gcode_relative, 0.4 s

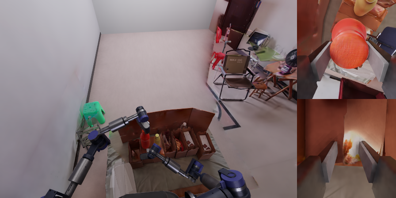R 431 -25 154, 38 5 -92, 8 -100 -2, 29. L 538 -5 427, 3 -6 -100, -85 -53 1, 44. Camera -60 -16 1464, 69 -4 -73, -8 -100 -2

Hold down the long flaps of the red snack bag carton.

T1 G91 G1 X0.0 Y0.0 Z0.0 A0.0 B0.0 C0.0 S27.1
T2 G91 G1 X-0.6 Y-0.7 Z-3.6 A0.0 B0.0 C0.0 S0.0
